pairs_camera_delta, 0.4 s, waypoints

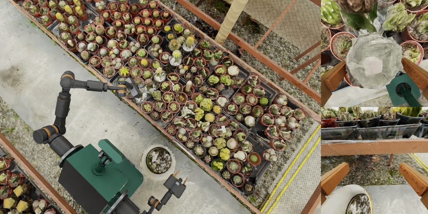R 167 515 1395, 62 -59 52, 74 66 -14, 72. L -163 -123 1410, 27 10 96, 48 85 -22, 72. Camera 2204, 0 -24 -97

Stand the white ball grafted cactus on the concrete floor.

R: position x=-1 y=-2 z=-1 | L: position x=+1 y=-1 z=+2 rotation rx=+0.3 ry=-0.1 rz=+0.0 grip=-44
